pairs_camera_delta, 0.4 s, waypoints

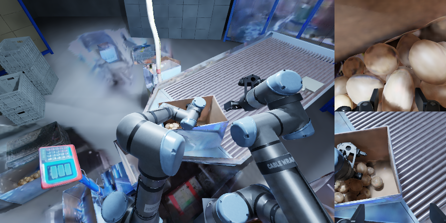R 333 -9 710, 0 24 97, 100 0 0, 88. L 120 107 1073, -19 51 84, 94 34 1, 54. Camera 973, -1 -67 -74

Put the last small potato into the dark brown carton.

L: position x=-3 y=-24 z=-31 rotation rx=-2.8 ry=+6.4 rz=+9.9 grip=-1
